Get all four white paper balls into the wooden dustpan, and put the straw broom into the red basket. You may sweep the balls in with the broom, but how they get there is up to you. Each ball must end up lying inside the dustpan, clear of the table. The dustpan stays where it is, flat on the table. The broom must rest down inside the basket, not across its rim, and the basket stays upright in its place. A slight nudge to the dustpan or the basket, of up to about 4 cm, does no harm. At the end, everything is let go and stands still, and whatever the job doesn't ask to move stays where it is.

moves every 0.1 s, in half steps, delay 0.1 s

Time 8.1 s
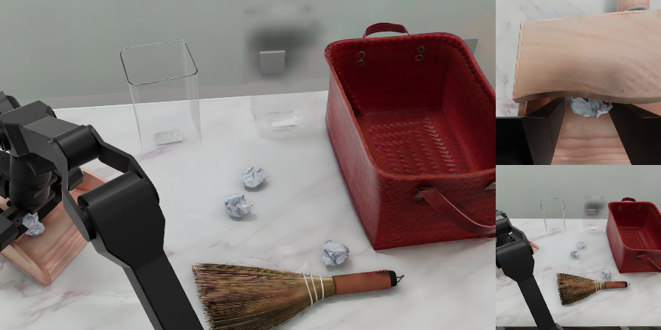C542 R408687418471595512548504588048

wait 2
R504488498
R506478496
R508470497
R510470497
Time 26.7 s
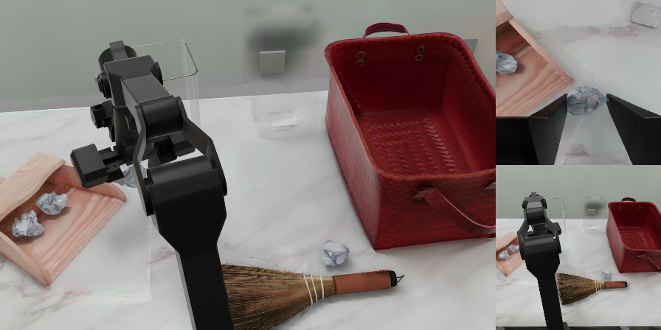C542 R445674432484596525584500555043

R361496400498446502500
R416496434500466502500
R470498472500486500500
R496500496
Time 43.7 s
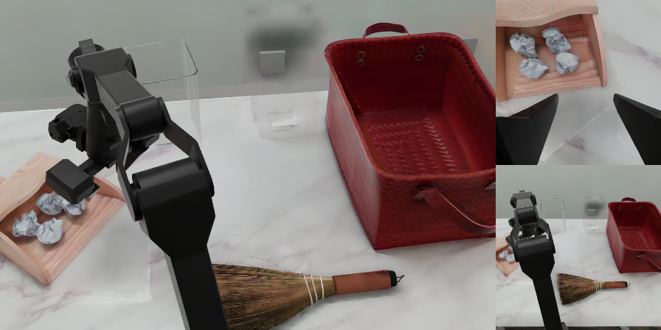C542 R442671427479597516555498583068

R589492486504476494500
R590492480504474494500
R592494474506474494500
R592494469506472496500
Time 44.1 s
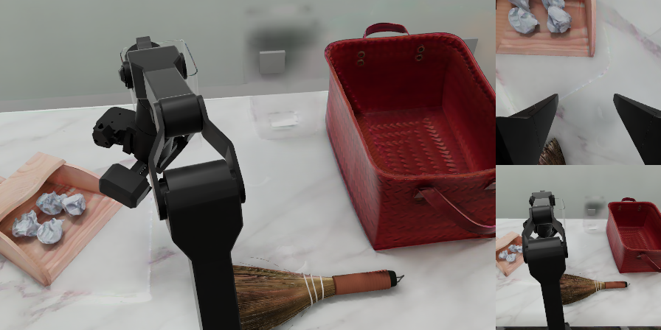C542 R459669424479597515540494592068

R589496464504472496500
R583496462506472496500
R577500455506472496500
R572502453506474496500
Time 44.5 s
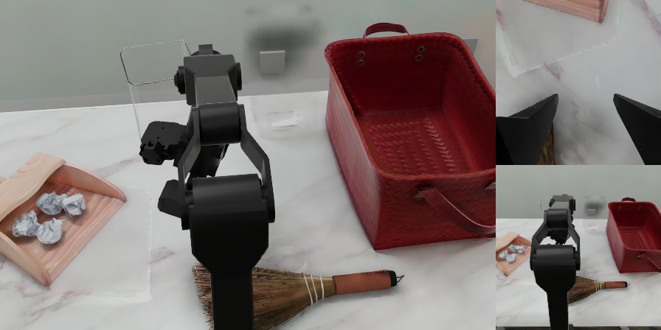C542 R477668416478597514521491597068

R564502452506474498500
R555502456506476498500
R547502457506478498500
R541504459506482498500
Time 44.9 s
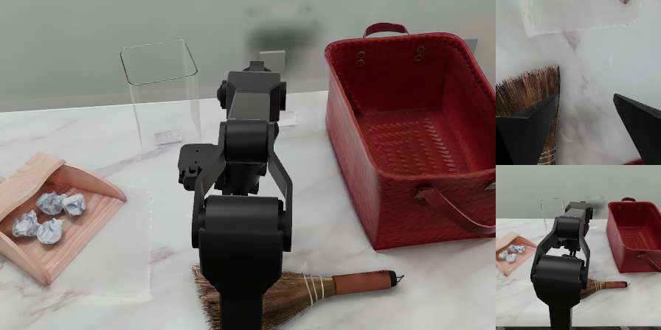C542 R489668407476596514504486599068

R533504464506484498500
R524504472504488498500
R517502481502490500500
R511502489
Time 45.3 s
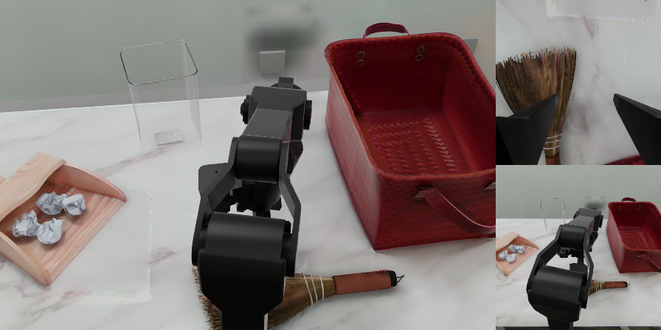C542 R495669401475596515493483598068

R504500494
hold
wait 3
R512502501502500498500
R540506497
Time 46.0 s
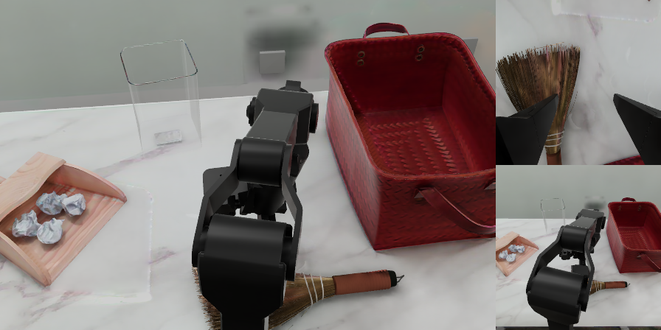C542 R497669400475596515492483598068

R579512488504500498500
R610516478506500498500
R621518465508500499500
R620518452510500499500
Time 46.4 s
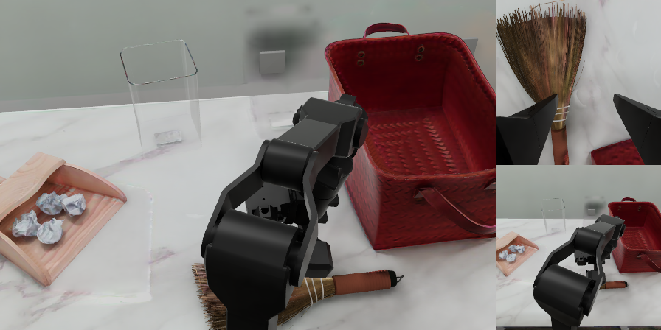C542 R513671396476595518492479598068

R608516448508500499500
R583514454506500498500
R548508469
R519504487
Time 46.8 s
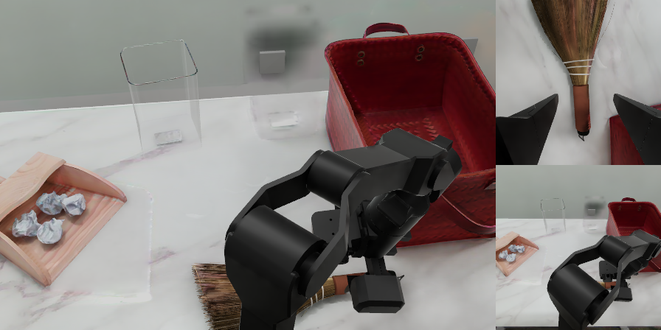C542 R533674387476594523492474596068

R504502496
hold
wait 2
R496510504502498500500
R494520506502496500500
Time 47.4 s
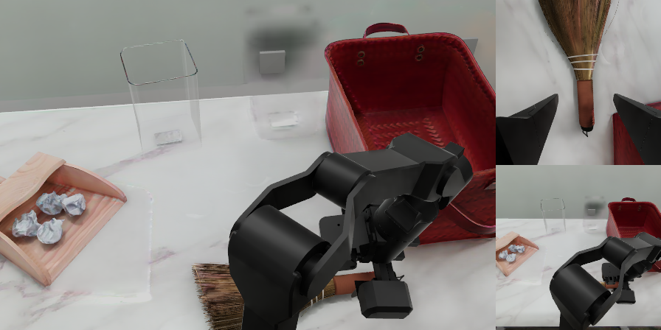C542 R534674386476594524492474596068

R491524507500494500494
R493524508500496500494
R493524508
R493524508
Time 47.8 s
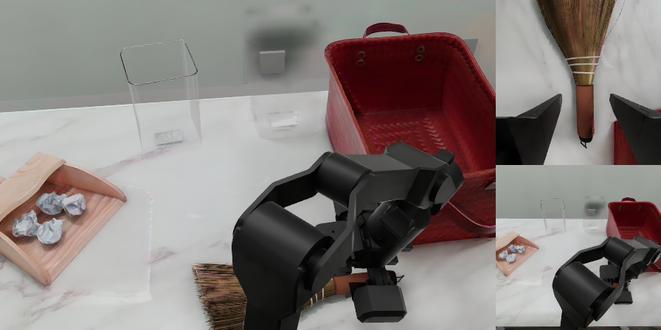C542 R532679388475594524489473596060

R494524506
R496524506
R498524506500500500490
R498522506500500498490
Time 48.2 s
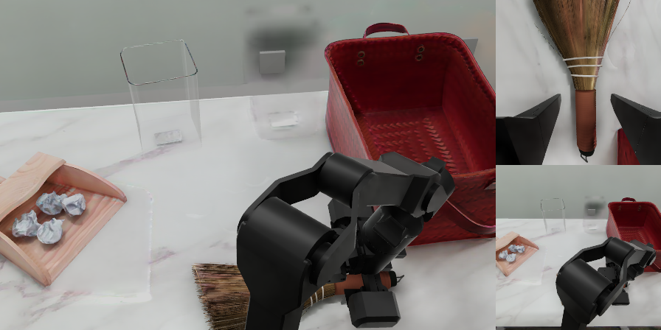C542 R531684389475594524489473596058

R498512504500500500460
R498504502500500500460
R500500500500500500461
R500500498498500500477
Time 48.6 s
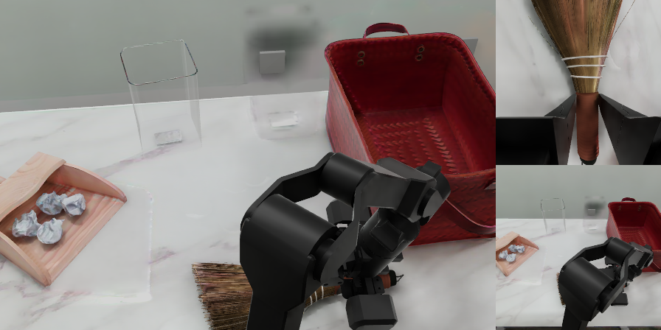C542 R531686390475594524489473596024

R500500500500500500478
R500500500500500500478
R500488500
R500476500
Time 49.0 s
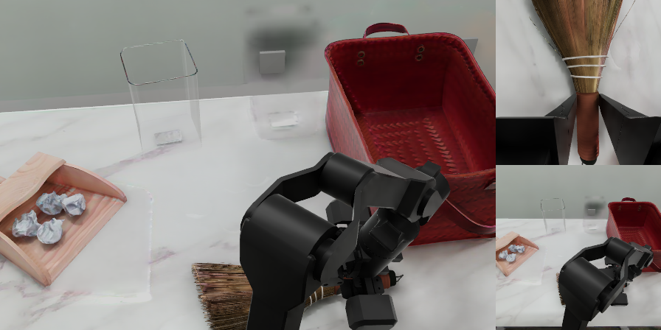C542 R531686390475594524489473596023

R502470500
R500472498
R502470502
R502470500
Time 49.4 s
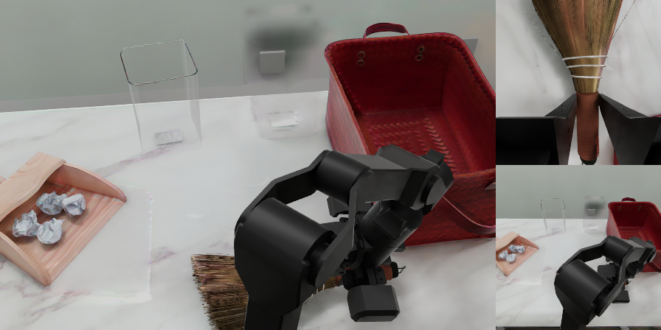C542 R531680390475594523489473596023

R502470500
R500472500
R500482500
R500494498
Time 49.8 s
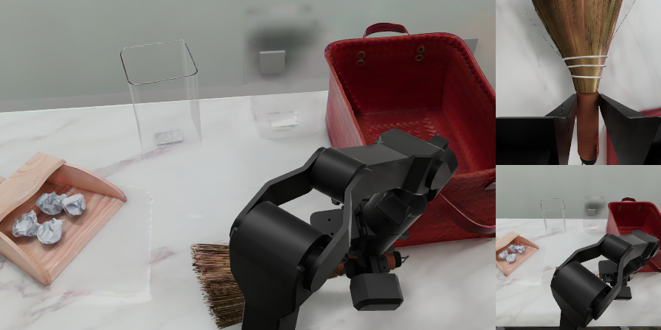C542 R531675390475594523489473596023

hold
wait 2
R498490506
R489460519502506496490
R476420532504512494490
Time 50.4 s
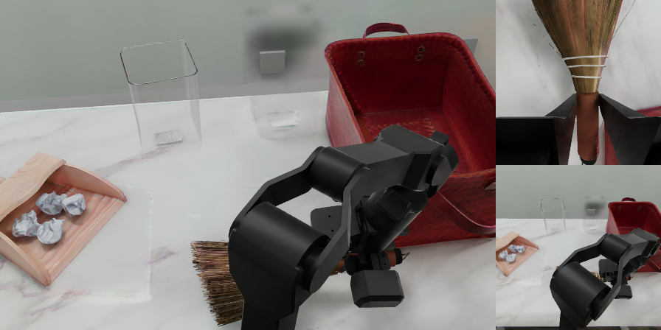C542 R531673391476594524489473596023

R459386539506518494490
R445366534506522494490
R432356521510522497490
R427358505512522499490
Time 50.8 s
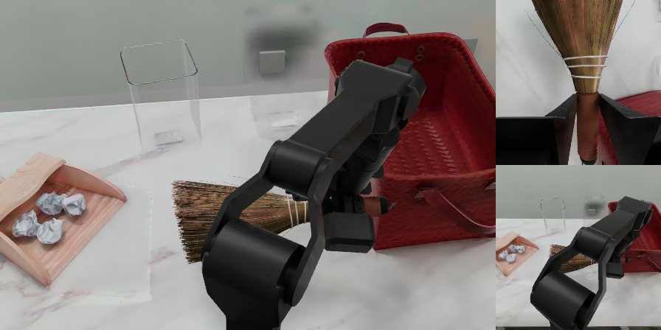C542 R522650398483594530500469595023

R428374491512520503490
R443402484510516503490
R465442485506510502490
R486476493
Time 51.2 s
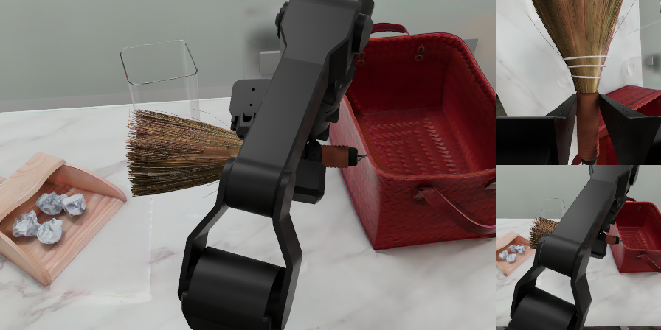C542 R509627397487591539512462592023

R498496498
hold
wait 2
R509500511502506500490
R533502538506518498490
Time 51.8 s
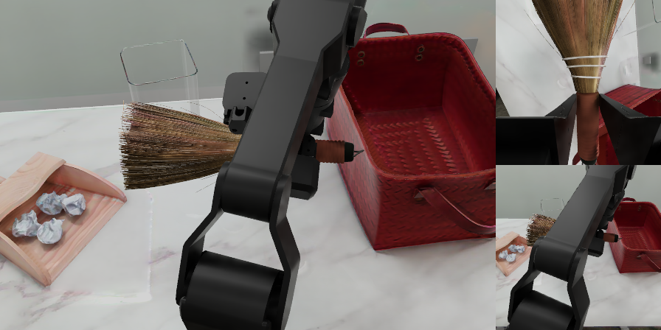C542 R508625396487591540513462592023

R569504573510536499490
R605506602516554499490
R634508618524566500490
R656510621530572500490
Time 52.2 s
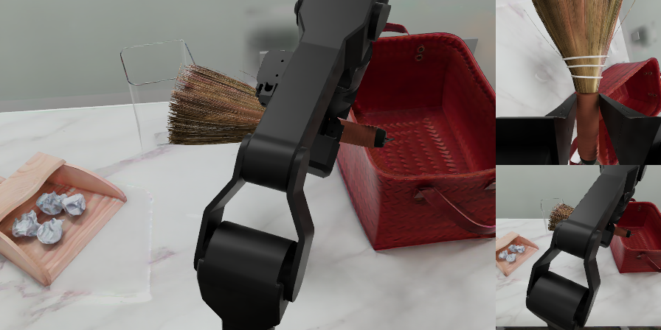C542 R524627412501587549537454581023

R670512612532574502490
R674514597534574504490
R663514578536568505490
R642512558534556504490
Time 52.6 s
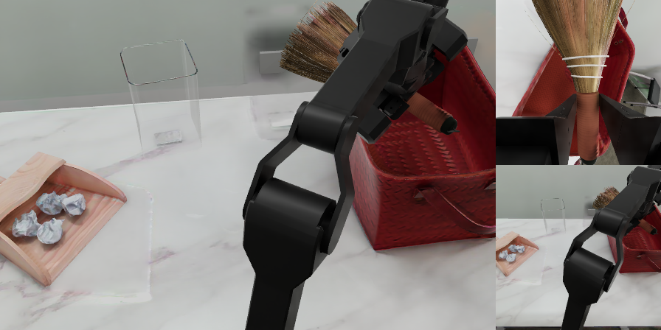C542 R557631433528575559570442541023

R612512538528542502490
R569506519518526501490
R528502508508510501490
R506498502
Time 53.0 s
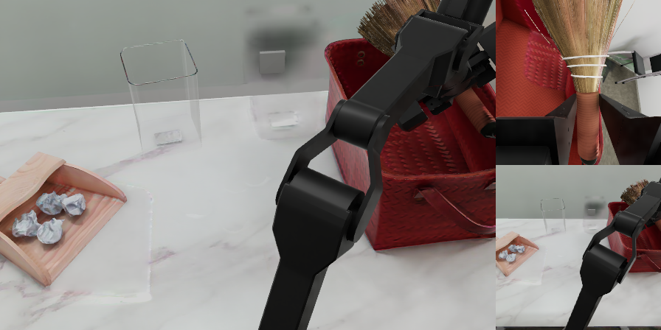C542 R576633440543566561578438511023

hold
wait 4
R502522502496504506490
R505578508484510521490
R505640510471518536490
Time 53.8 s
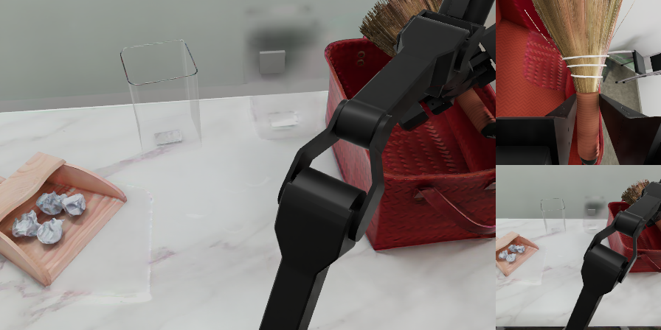C542 R577636441542568560580441511023

R500672504465524544490
R494660494467524538490
R493608491476518524490
R498546496489508509490
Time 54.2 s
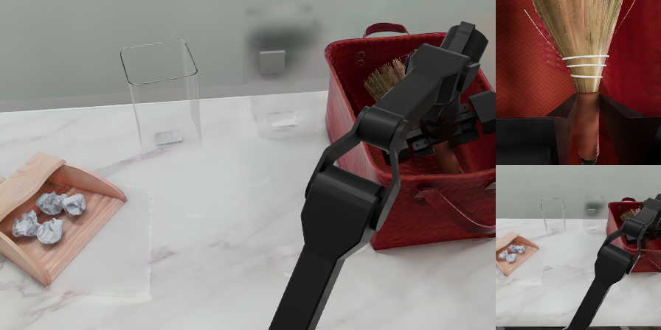C542 R576667441529588537594466508023

R502508500
R500498500
hold
hold
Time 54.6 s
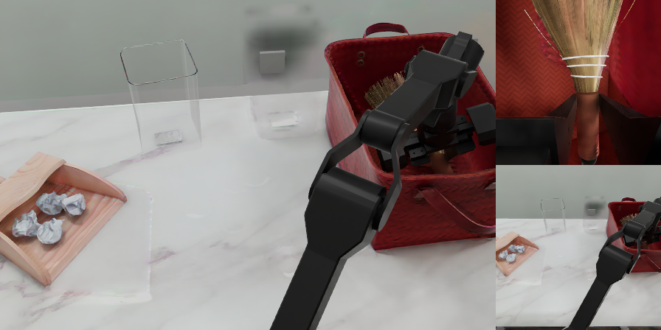C542 R576670440528590534594468507023

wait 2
R500510500498500502490
R500520500496500504490
R500528500494500506490
R500530500492500505490
